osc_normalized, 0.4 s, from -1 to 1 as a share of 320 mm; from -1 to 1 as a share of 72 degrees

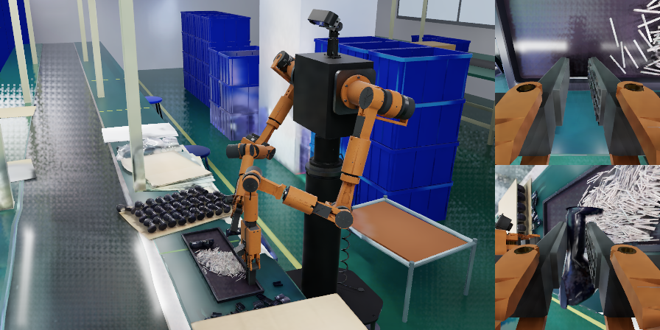R 456 191 110, 42 66 -63, -2 -69 -73, 16. L 459 371 21, 0 0 -100, 2 -100 0, 17. Camera 940 1679 915, -32 -88 -34, -94 34 0

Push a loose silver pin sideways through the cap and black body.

[0.000, 0.000, 0.000, 0.000, 0.000, 0.000, 1.00, -0.002, 0.010, 0.043, 0.000, -0.001, 0.000, 0.63]
